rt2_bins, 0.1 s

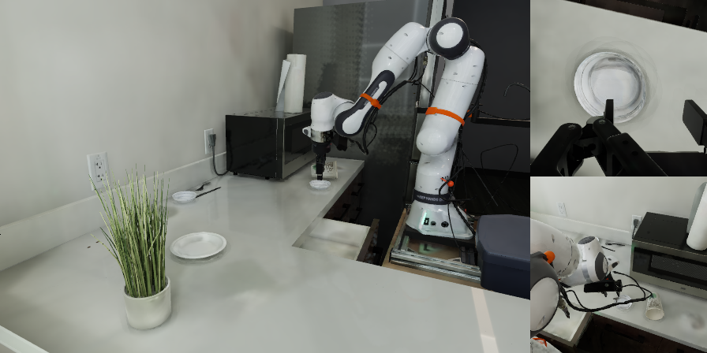R 419 14 75, 8 -28 -96, -25 93 -29, 65. Camera -31 1297 447, 47 -84 -27, -87 -49 0

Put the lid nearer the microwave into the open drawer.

0 128 127 123 128 128 128 175
